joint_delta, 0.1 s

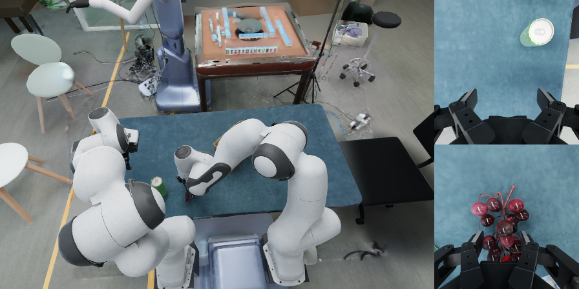R joints 14 25 37 -131 -27 148 48, 309 175 57, -2 1 -100, -35 -94 0, 51. L joints 13 -20 14 -146 6 126 65, 374 439 249, 0 -1 -100, -100 -4 0, 85. Camera -181 38 1169, 56 -1 -83, -5 -100 -2

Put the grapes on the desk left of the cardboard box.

R542534460516452517539460 L500500500500500500500501
